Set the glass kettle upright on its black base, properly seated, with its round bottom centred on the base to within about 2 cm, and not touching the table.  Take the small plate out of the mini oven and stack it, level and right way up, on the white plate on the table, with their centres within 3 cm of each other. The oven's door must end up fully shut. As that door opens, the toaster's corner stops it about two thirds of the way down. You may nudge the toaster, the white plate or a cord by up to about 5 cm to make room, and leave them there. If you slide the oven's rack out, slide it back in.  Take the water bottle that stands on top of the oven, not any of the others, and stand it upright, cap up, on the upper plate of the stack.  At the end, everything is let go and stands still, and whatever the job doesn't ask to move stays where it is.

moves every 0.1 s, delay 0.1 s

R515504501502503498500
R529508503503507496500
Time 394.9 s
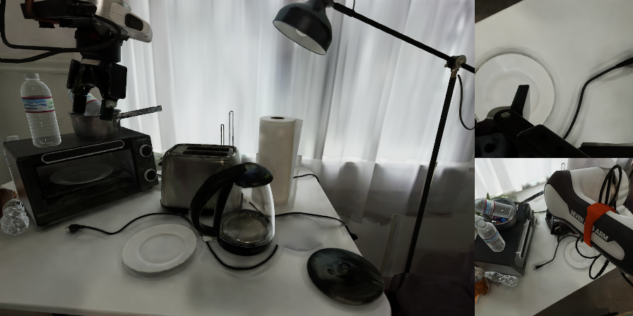C519 R428523366483597481414495551089e422436263

R543512504504510494500
R538511502504509495500
R540512501504510494500
R542513502504510493500
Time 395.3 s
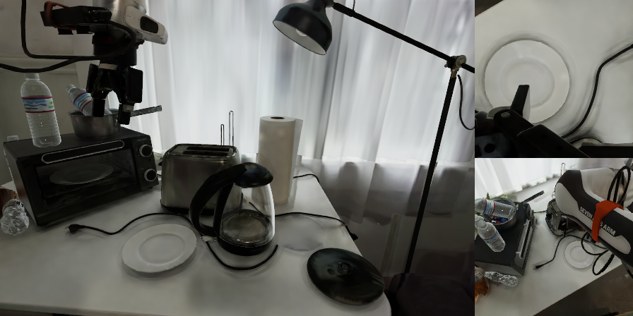C519 R438525368484598485418495557089e423436263

R547514502505511492500
R537512501504509494500
R538512501504510494500
R541513502504510493500
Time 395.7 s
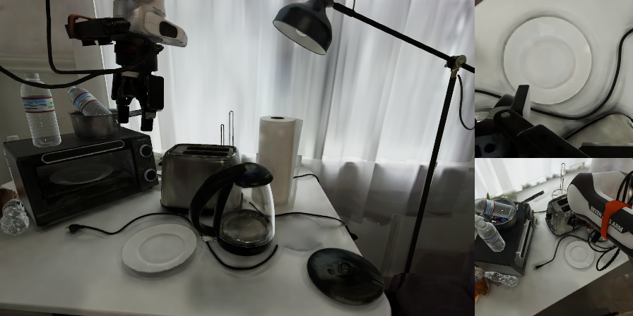C519 R449529369488599490423497564089e423436263

R547514502505512492500
R538512501504509493500
R539512501504510493500
R542512502504510493500
